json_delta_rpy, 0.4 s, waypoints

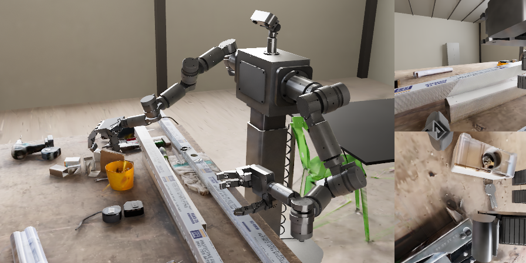R 664 -321 55, -2 6 -100, -47 88 6, 109, tips -59 -35 150, -95 -159 147, -72 -180 144, -6 -90 64. L 367 427 130, 93 1 -36, 13 -94 32, 129, tips -62 47 146, -94 192 126, -74 219 119, -11 105 32. Camera 943 1678 861, -32 -88 -34, -94 34 0

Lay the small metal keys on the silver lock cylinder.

{"right": {"position": {"x": 1.2, "y": -5.6, "z": 27.2}, "rotation": {"roll": -0.3, "pitch": -0.2, "yaw": 0.0}, "grip": 0.89, "thumb": {"thumb_x": 0.0, "thumb_y": -0.3, "thumb_z": -0.1}, "index": {"index_x": 0.2, "index_y": 0.4, "index_z": 0.0}, "middle": {"middle_x": 0.4, "middle_y": 0.6, "middle_z": 0.1}, "ring": {"ring_x": -0.1, "ring_y": 0.2, "ring_z": -0.7}}, "left": {"rotation": {"roll": 0.0, "pitch": 0.0, "yaw": -0.1}, "thumb": {"thumb_x": 0.0, "thumb_y": -0.1, "thumb_z": 0.0}, "index": {"index_x": -0.2, "index_y": 0.3, "index_z": -0.1}}}
